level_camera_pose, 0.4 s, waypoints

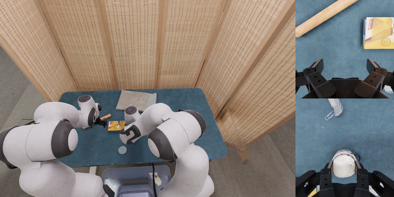R -80 1042 503, 1 100 0, 7 0 -100, 39. L -345 988 544, 0 100 0, 100 0 6, 85. Camera 1098, 2 77 64, 100 -2 0
R480760376501600500507500400039 L414747386500600500600500506085

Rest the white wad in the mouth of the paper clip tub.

R480760376500600500506500400070 L415747386501600500600499504085
